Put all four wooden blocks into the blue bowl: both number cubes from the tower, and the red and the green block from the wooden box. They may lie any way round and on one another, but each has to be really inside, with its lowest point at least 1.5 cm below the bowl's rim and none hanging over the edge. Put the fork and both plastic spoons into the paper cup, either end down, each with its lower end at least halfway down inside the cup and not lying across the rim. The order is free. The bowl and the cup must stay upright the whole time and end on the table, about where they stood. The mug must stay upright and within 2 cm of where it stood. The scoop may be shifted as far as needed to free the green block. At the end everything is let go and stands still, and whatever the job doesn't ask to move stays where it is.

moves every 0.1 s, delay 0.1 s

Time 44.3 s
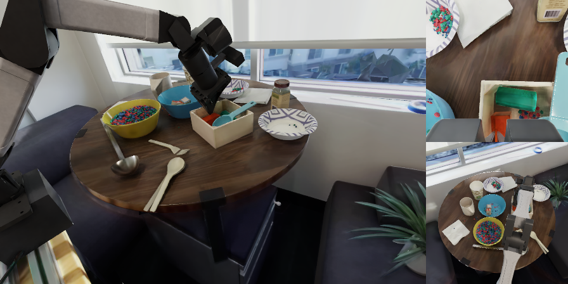C535 R491573388529585544556522420003

R501498499
R500498499
R501497499
R501497499
R501497499
R501497499
R499504501499500501500
R498511502498500503500
R497516502498500504500
R497521503498500505500
R497520503498500504500
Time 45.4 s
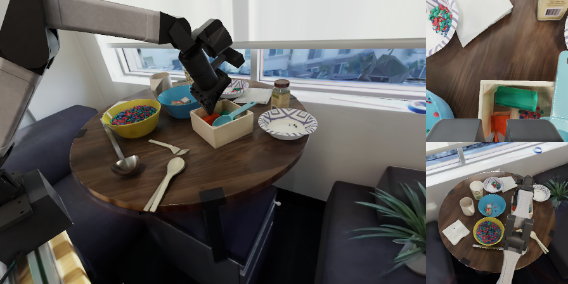C535 R491574388528586543556522420003

R497518503498500504500
R497518503498500504500
R497518503498500504500
R497518503498500504500
R497518503498500504500
R498516500498501504508
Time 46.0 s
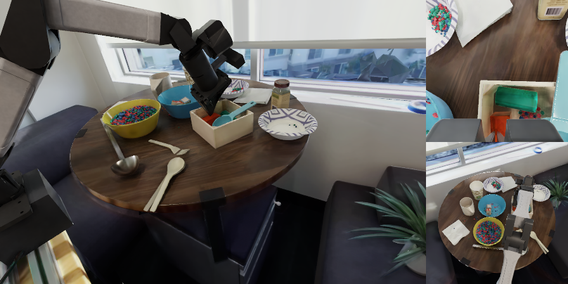C535 R491574388528585544556522420003

R498515497498501504508
R498514494498502503511
R500513492497502503507
R500500492498502500506
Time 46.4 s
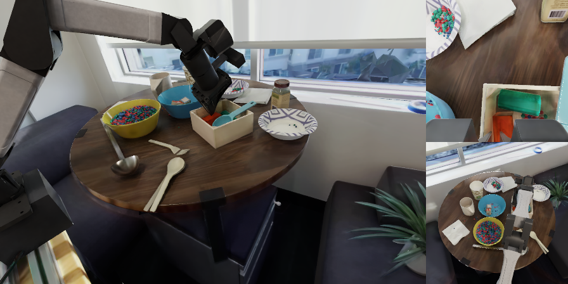C535 R491574389528585545556523421011

R501486493499502497506
R502474493501502495506
R503462493502502492506
R503458494502502492500
R503455495503502491500
